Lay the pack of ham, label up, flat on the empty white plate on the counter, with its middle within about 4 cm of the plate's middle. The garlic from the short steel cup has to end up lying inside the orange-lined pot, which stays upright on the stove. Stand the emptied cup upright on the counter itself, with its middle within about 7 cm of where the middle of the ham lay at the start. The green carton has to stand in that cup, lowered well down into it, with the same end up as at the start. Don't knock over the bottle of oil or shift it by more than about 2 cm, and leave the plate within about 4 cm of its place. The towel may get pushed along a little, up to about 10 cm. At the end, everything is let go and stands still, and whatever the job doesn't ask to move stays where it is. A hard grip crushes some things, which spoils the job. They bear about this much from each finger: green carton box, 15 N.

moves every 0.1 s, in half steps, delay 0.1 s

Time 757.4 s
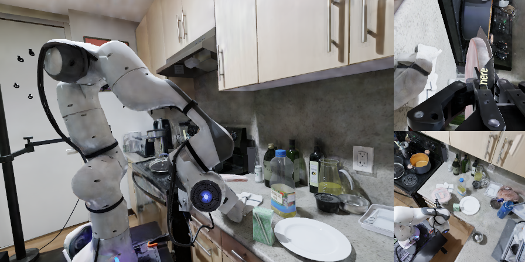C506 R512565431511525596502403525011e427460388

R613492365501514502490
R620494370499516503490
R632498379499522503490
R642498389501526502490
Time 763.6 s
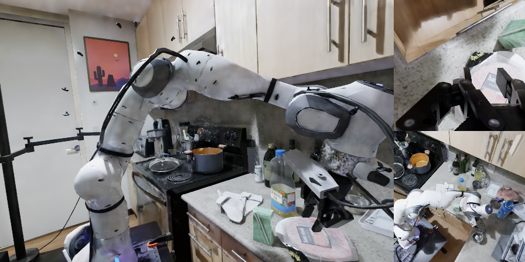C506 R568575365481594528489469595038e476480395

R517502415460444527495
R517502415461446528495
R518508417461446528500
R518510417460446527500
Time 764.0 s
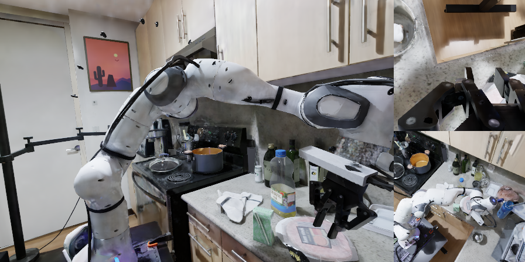C506 R570574354467594505466484592033e484487396

R516514418460446527500
R516514421460444527500
R516516421460444527500
R520520420459444525500
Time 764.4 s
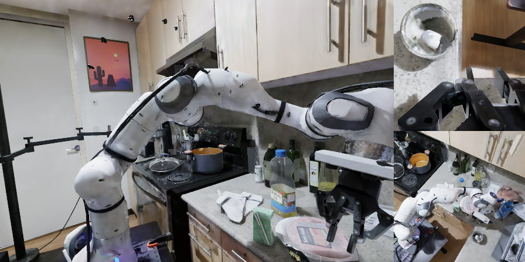C506 R571576343459589479444493582033e489493398

R519524419460444522500
R518528417460444522500
R512528418460444522500
R508528420460444522500
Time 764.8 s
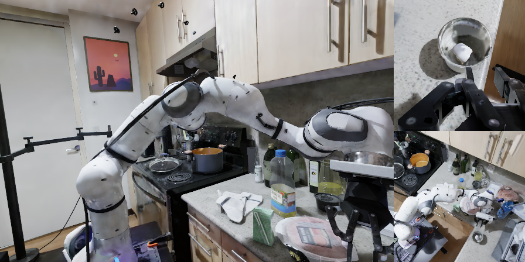C506 R574579332460579454424499565033e491496402

R506524428464450522500
R504520436468454520500
R503512448475464516500
R502508458477470513500
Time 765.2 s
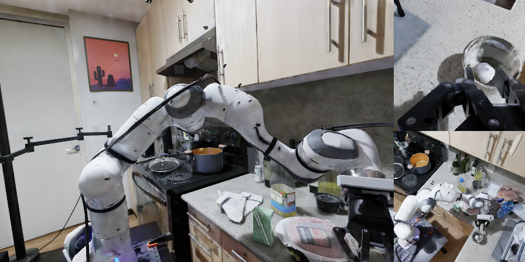C506 R575584323467567434411500545033e492497405

R501500472484478509500
R502496483488486507500
R501494490491490505500
R502492492493492504500
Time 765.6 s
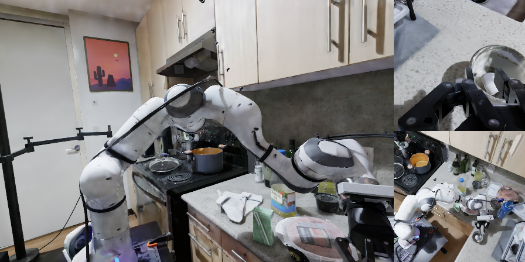C506 R575585319470563428407499538033e491497407

R502492492492494502500
R501492493492494502500
R500494496494496501500
hold
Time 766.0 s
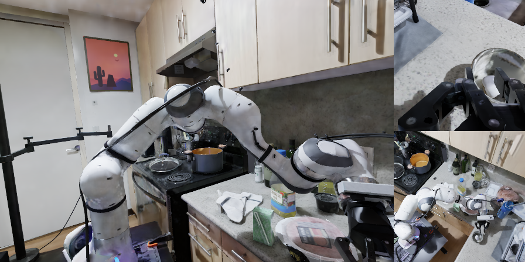C506 R575584319471561426407499536033e491497407

hold
hold
R503502496
R501500497
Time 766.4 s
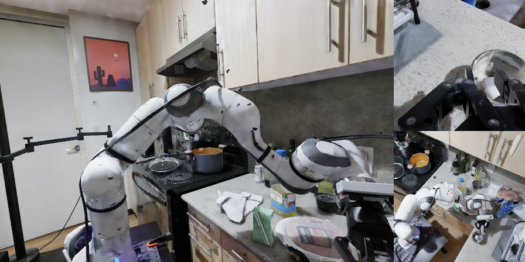C506 R575584318472560425406499535033e491498408

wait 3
R500514484
R497530470
R495544457
R492554452
R490558457
R492558468
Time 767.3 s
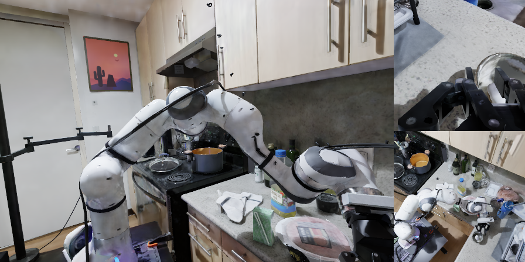C506 R574589313472559425406499534033e493500407

R494546481
R497536490
R499524498502502499467
R499514503504502498467
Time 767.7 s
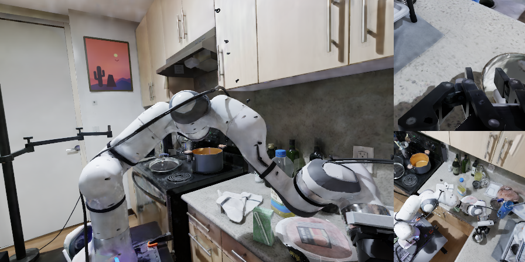C506 R573595309472559424406499534032e495503405

R500510504504502498470
R502508504504502498480
R502508504504502498491
R500508504504502498495
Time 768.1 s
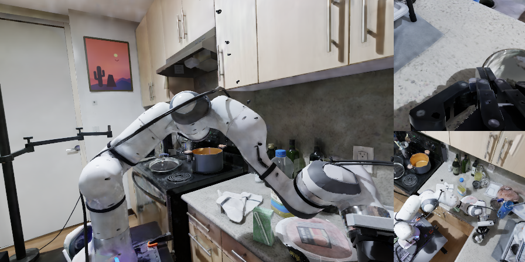C506 R573596308472558424406499534005e495504405

R502508504504502498495
R500508504504502498495
R500508504
R499508507
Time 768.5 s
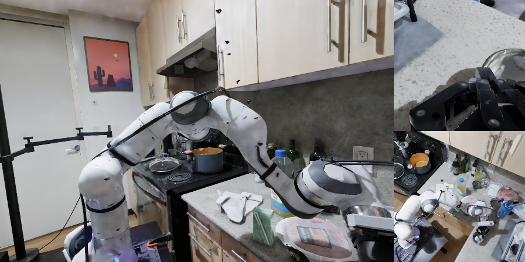C506 R574596308472559424406500534005e495504405

R498508508
R498508508
R496474509
R496442509
R495410507
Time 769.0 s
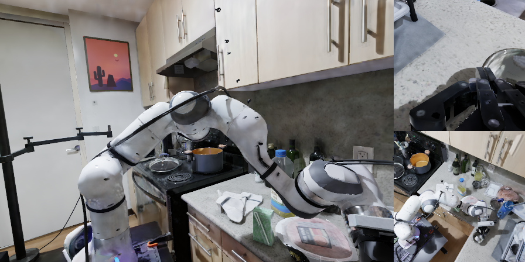C506 R574595308472560425406500535005e495503404

R493382504
R489396501
R488424502
R487454501499498507495
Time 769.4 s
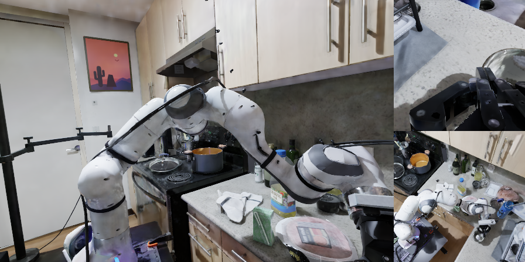C506 R575585309473561426407502536005e492498403

R485474502498498508495
R485482502498498508495
R487482501498498508495
R489484501
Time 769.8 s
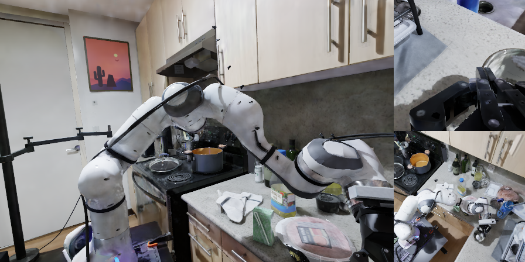C506 R574582309472561426406501535005e491497403

R493486499
R495490498
R497494499
hold
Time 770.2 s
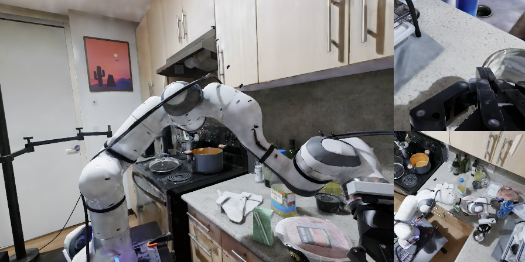C506 R573580309471560425406499535005e491496404

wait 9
R500488516499498498495
R497474531499496498495
R492446564499492498495
R483422594502488499495
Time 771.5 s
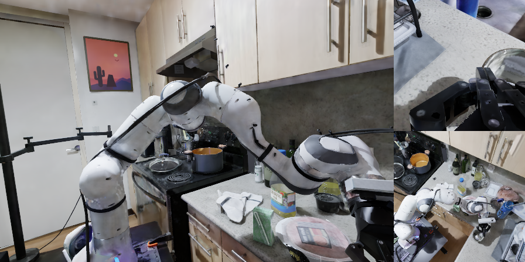C506 R574579311473559424406499533005e489494406

R473406620502486499495
R465400636504484498495
R457412645505482497495
R452424648507480496495
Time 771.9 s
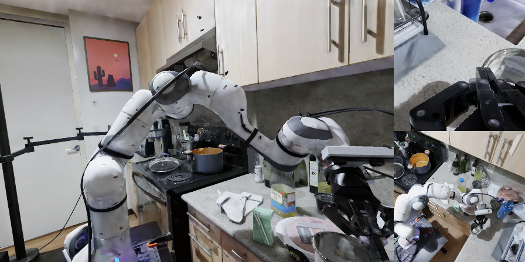C506 R574565328479558421403498525005e480484411

R446446651507476496495
R444460655507472496495
R444472659509470495495
R444480663509468495495
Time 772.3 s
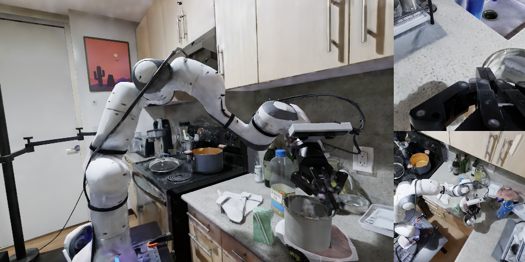C506 R569556350490559420401498511005e465473412

R445480665510466497495
R445478665509466495495
R447476664509466495495
R448474662509466495495
